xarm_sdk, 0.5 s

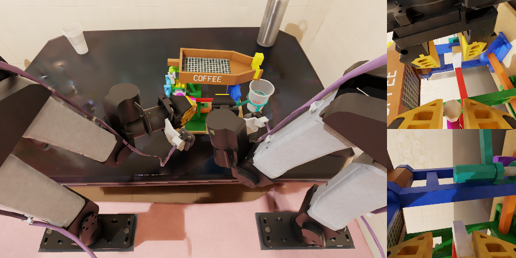R 300 -69 118, 98 -3 -17, -17 0 -98, 31. L 275 10 130, 48 -86 -17, -2 18 -98, 13. Camera -81 11 547, 57 -1 -82, -1 -100 0
right.set_servo_cartesian([300.1, -69.0, 117.7, -100.0, -0.3, -91.6])
right.set_gripper_position(280)
left.set_servo_cartesian([275.1, 9.7, 130.2, -99.8, 4.1, -151.9])
left.set_gripper_position(116)

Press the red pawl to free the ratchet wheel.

right.set_servo_cartesian([300.1, -68.8, 117.6, -100.1, -0.4, -91.6])
right.set_gripper_position(272)
left.set_servo_cartesian([278.6, 9.3, 137.8, -98.6, 5.2, -151.2])
left.set_gripper_position(0)
